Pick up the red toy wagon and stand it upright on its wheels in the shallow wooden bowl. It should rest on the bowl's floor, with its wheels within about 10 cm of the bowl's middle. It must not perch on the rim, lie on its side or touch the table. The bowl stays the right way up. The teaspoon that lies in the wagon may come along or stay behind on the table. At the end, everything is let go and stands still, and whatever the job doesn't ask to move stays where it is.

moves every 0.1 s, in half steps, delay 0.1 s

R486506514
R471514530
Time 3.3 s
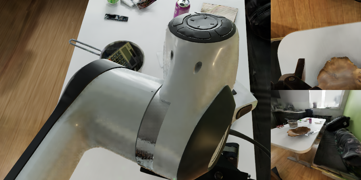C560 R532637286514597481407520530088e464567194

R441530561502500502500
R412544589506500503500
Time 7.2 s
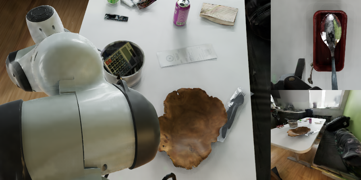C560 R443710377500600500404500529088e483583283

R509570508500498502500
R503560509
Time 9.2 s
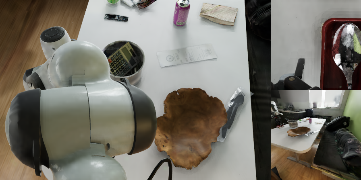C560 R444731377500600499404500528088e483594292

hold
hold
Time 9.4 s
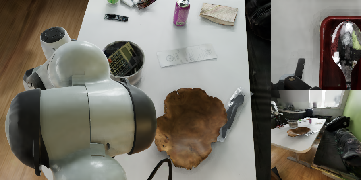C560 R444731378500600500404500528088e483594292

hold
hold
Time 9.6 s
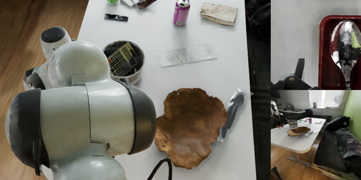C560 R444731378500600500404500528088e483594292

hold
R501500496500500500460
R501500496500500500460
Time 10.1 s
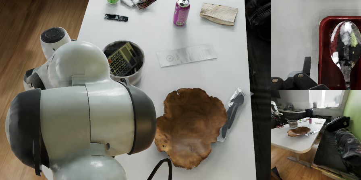C560 R444731378499600500404499528071e483594292

R502498498500500500460
R502498500500500500460
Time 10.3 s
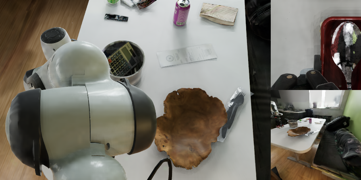C560 R444731378499600500404499528054e483594292

R500498498500500500460
R500498498500500500460
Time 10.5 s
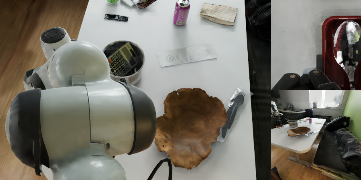C560 R444731378499600500404499528052e483594292

R500498498500500500460
hold
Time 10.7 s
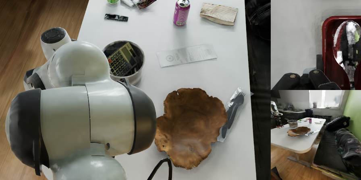C560 R444731378499600500404499528052e483594292

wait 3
R500482498
R500466498
R503434496
R505406493
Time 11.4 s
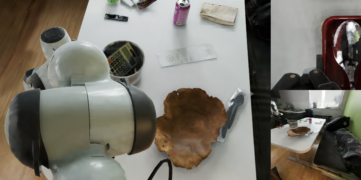C560 R444730378500600501404499528052e483593292

R524384465
R543374438494500501490
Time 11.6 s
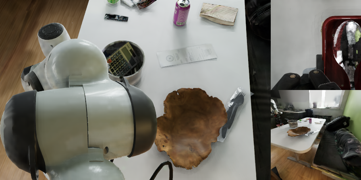C560 R445725379500600503404500528052e483590289

R578398407492498501490
R606428386492498501490
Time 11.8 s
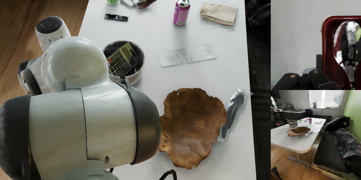C560 R446718378501600503404500529052e484586286

R629458381494496501490
R638478387495496503490
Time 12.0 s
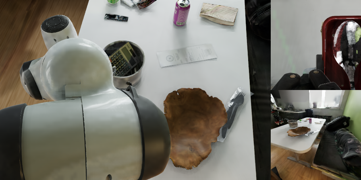C560 R453712372502600502405501530052e486579279

R643484408
R644486424500496502490
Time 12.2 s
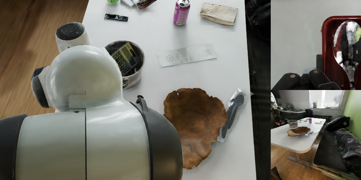C560 R465711364503600500405502530052e488574273

R647484445
R649484458502496498490
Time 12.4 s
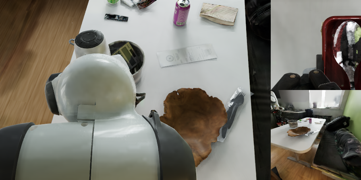C560 R480711356503600500405503530052e491570267

R649484472
R649486480502494498490
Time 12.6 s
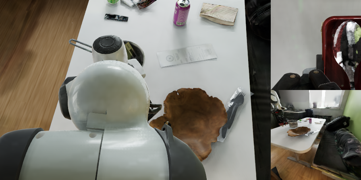C560 R492711353504600500405504530052e493569264

R650486488
R651488492502494498490
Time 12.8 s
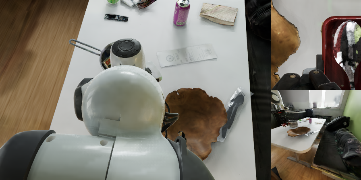C560 R501710351506600500405505530052e495568263

R649490494
R649492496502494498490
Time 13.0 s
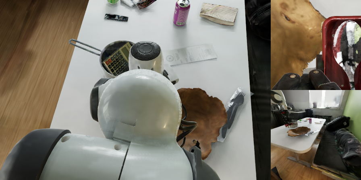C560 R516710349507600500405507530052e498568261

R638500498502494500490
R628512501502494500490
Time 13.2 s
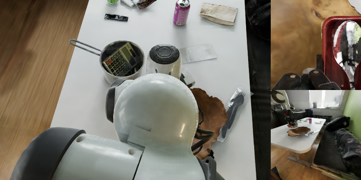C560 R528710347508600500405508531052e500568261

R607532505502494502490
R590550507502494502490
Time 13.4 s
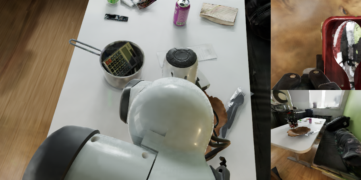C560 R535709346509600501405508531052e502568260

R565562513500492502490
R546568516500492502490
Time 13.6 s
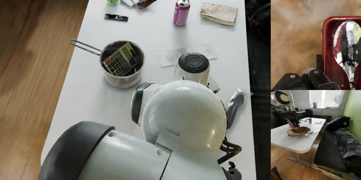C560 R544713344509600501405508531052e506570262

R529560519500492502490
R521552522500492502490
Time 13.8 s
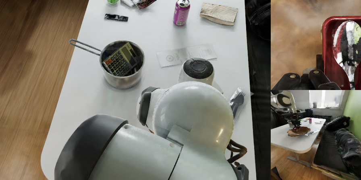C560 R546716343509600501405508531052e508572264

R516532523502494502490
R514518525502494500490
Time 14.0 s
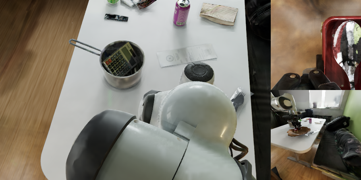C560 R547721343508600500405508531052e510574266

R513508522502494500490
R513504520500494500490
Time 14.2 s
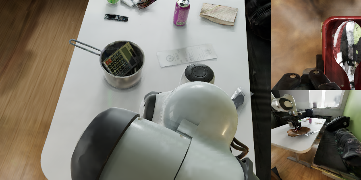C560 R547722343508600501405508531052e511575267

R511504520
R511504518
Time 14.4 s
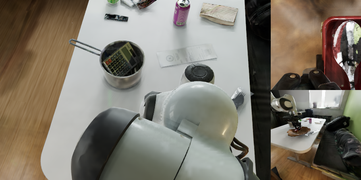C560 R547722344508600501405508530052e511575267

R510504516
R507504509
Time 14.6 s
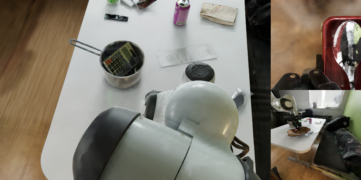C560 R548722345509600502405508530052e511576267

R504504503
hold
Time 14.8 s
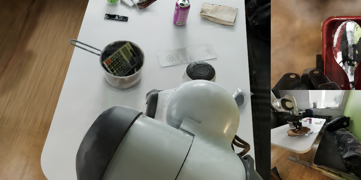C560 R549723346509600502405508529052e512576268

R499500496
R499496496
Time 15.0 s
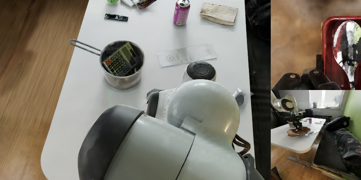C560 R549723346508600502404508528052e512577269

R498496498
R498496498
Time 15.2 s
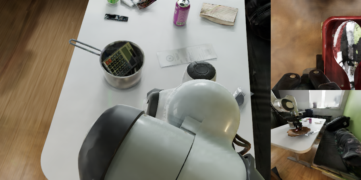C560 R549723346508600501404508528052e512577269

R496496497
R496496497
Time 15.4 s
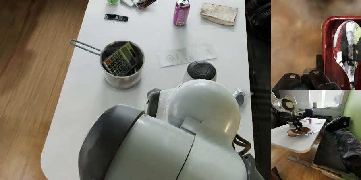C560 R549723346508600501404508528052e512577269

R496496499
R496496497
R498496498
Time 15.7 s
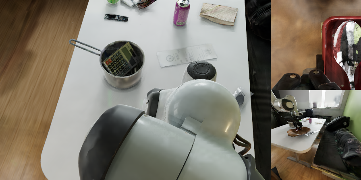C560 R549723346508600501404507528052e512577268

R498496498
R498496498
R498506498
R498516498
R498522498
R498530498
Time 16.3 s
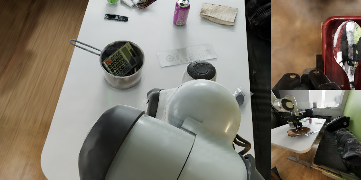C560 R549723346508600501404507528052e513577268

R500532500
R502532502
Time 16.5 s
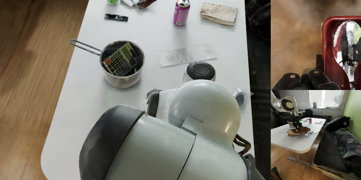C560 R548724346508600500404507528052e513577269

R503526505
R505522507
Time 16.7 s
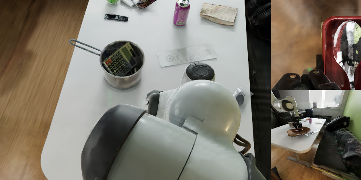C560 R548725345507600500404507527052e513578269

R507518509504502499537
R506516511504502499537
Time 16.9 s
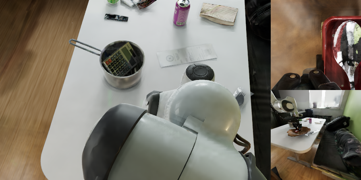C560 R548726344507600499404507527052e513578269

R506516511504502499537
R506516511504502499529
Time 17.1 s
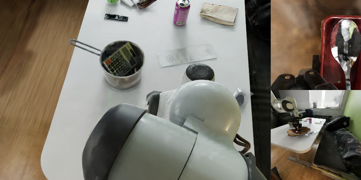C560 R548726345507600499404507527064e513578269

R507514509504502499520
R505512507502502498511
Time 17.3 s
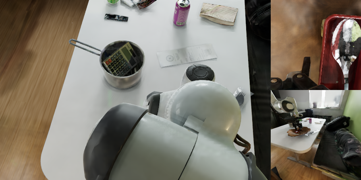C560 R548727345507600500404507527082e514578270

R503508505
R499502504
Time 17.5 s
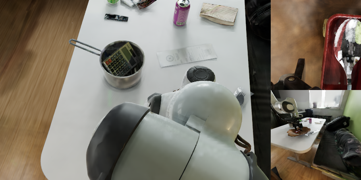C560 R549727345507600501404507527088e514579270

R497500504
R497498504
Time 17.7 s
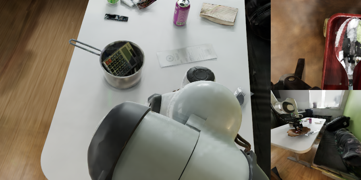C560 R549728346508600501404507528088e514579271

hold
hold
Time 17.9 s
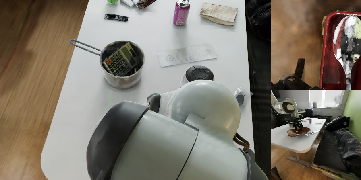C560 R549728346508600501404507528088e514579271

R501498496
R501498496
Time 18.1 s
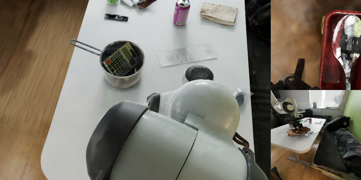C560 R549728346508600501404507528088e514579271

R501486496
R498474498
R498452498
R497430495
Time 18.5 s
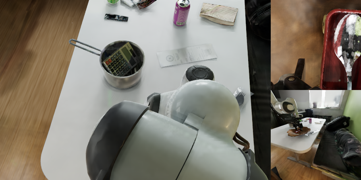C560 R549727347508600502404508528088e514579271

R495406491
R490388488
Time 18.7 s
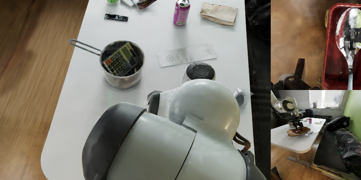C560 R550725347509600502404508528088e513578270

R486384486
R485388481497498506500
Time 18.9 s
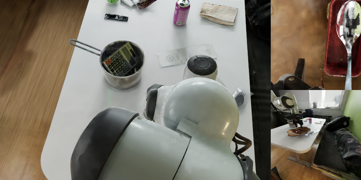C560 R551716348511599502405510529088e510574266

R485410477497498506500
R484430477499496508500
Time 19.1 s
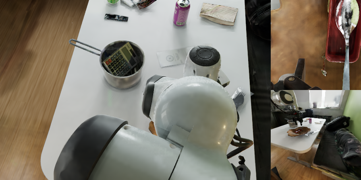C560 R551708349511599502405510530088e507571263

R482458477499496508500
R482478477499496508500
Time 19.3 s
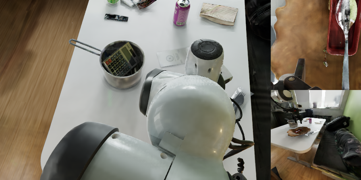C560 R551704349511599502405510530088e506570260

R481490479497496508500
R483494479497496508500
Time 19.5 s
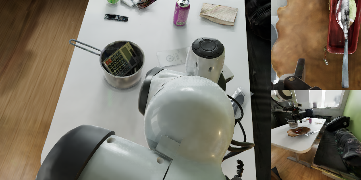C560 R551702348511599502405510530088e505569259

R483494481499496508500
R485494483499496508500
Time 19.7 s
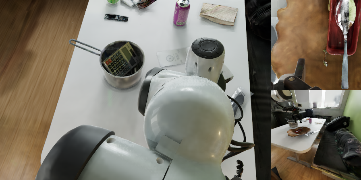C560 R550702348511599502405510529088e505569259

R486492486499498506500
R492492489
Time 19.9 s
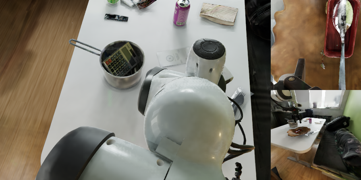C560 R549702347509600501405508529088e505568258

R495494493
R498498498
